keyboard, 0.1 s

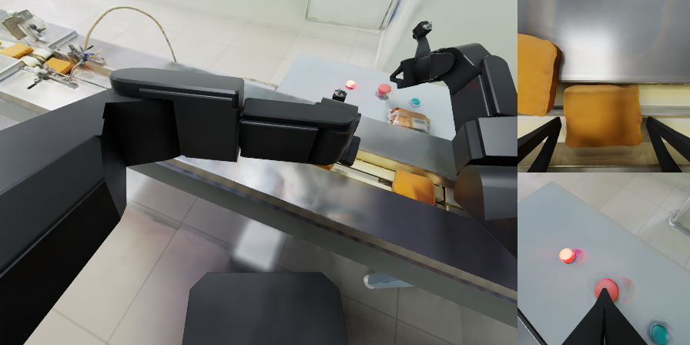R 395 386 549, -19 71 67, 96 -1 28, 0. L 149 416 308, 13 94 32, 92 0 -38, 99. Base. Camera 458, 0 86 51, 100 0 0

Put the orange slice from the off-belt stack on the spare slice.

L> f3
